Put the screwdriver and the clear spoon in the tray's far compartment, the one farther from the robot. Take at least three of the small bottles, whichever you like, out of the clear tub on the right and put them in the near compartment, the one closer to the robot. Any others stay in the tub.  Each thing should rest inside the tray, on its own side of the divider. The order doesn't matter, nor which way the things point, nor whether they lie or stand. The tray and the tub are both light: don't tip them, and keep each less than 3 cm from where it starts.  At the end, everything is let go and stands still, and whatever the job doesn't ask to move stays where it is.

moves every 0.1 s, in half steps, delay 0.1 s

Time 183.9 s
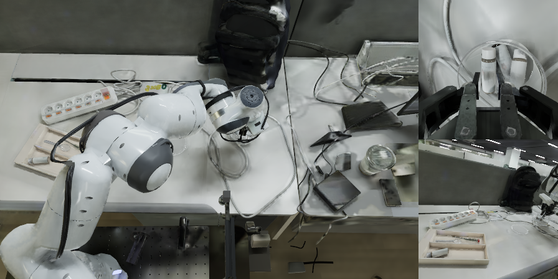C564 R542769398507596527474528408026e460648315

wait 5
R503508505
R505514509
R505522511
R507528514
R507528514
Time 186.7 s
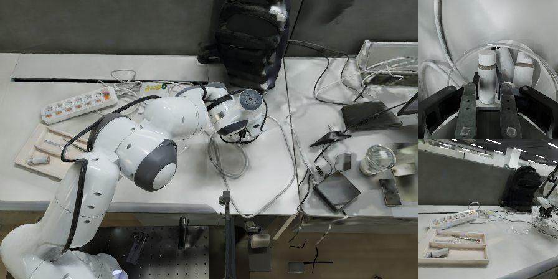C564 R542777400506596526474527407026e462654317

R504490498
R504490498499502498485
R504492498499502498485
R503492496499502498488
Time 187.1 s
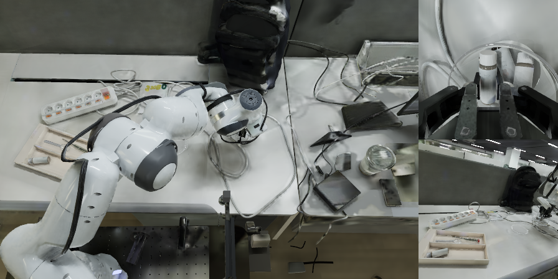C564 R542777400507596527474527407023e462654317

R503492496499502498489
R503492496499502498489
R501492497499502498490
R500494496
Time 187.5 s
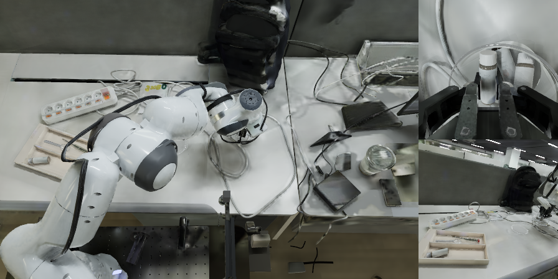C564 R542777400507596527474528407022e462654317

R500494496
R498494496
R496494497
R496496497
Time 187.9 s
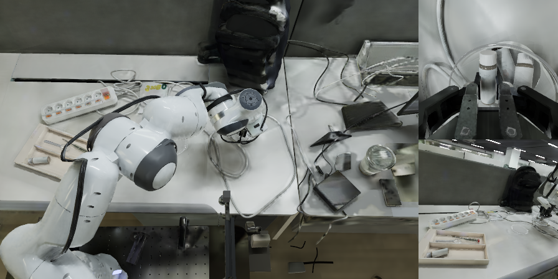C564 R543776400508596527473528408022e461654318

R496496496
R496496496
R496496496
R496496496
R496498496
R496500497
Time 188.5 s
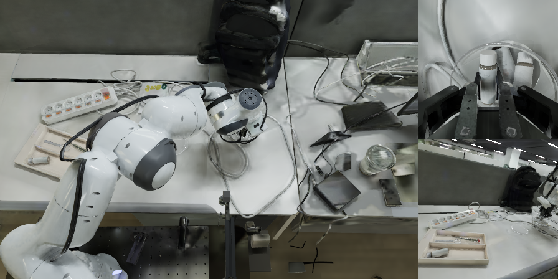C564 R543776400508596527473528408022e461654318

hold
hold
hold
hold
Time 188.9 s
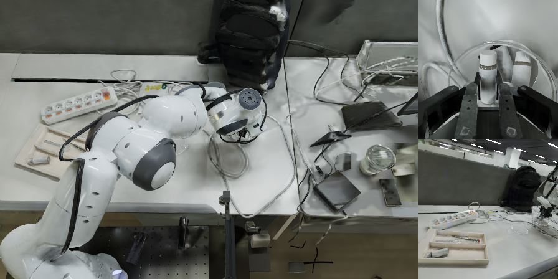C564 R542776399508596526474527407022e461653317

hold
R497484495
R495466489
R491450482
R488438477
R487428475
R487424475
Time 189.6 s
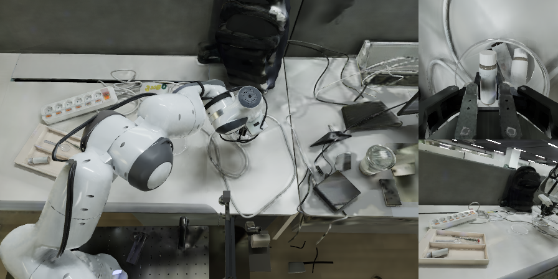C564 R542769398508596527473528408022e460648316

R487410480
R487398484
R469400484496496506490
R452408481495494507490
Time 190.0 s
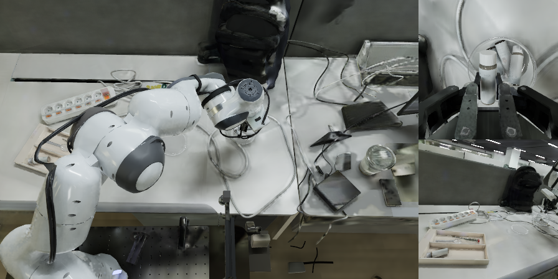C564 R542757397510596528474529408022e456640312

R427442476494492505490
R409472472492492506490
R395494470492492506490
R392504469493494504490
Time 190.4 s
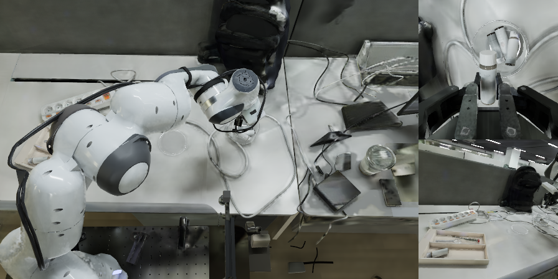C564 R533747395507596526477527407022e450631309

R400504470494494501490
R403502468496494500490
R404500470496494500490
R409496470496494500490
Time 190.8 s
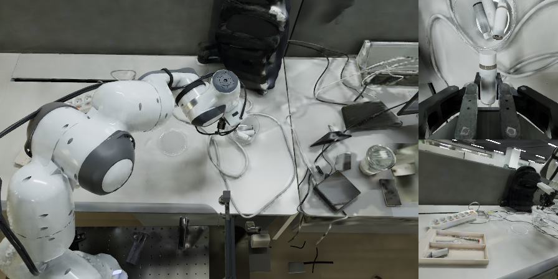C564 R518749392504597523479523405022e444626306

R409496472497494499490
R408496473497494499490
R410496474497494499490
R409496475497494499490
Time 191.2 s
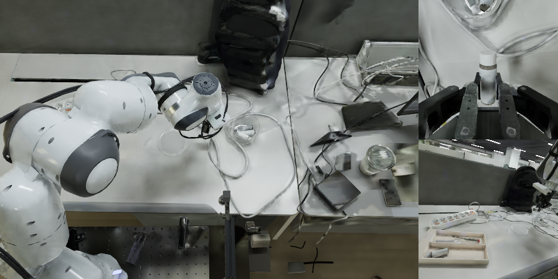C564 R503750389503598521482521404022e438621303

R410496476497494499490
R410494478497494499490
R410496478497494499490
R411496480
